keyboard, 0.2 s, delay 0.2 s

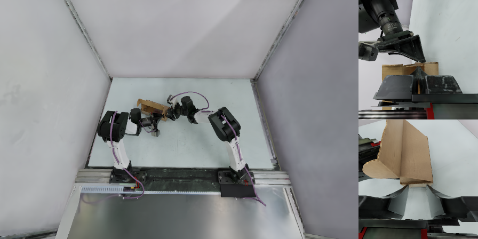R -79 931 591, -84 39 37, 41 1 91, 54. L -121 918 560, 93 21 30, -12 95 -30, 0. Camera 985, -1 87 50, 100 1 0

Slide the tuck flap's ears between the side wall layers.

R> x1
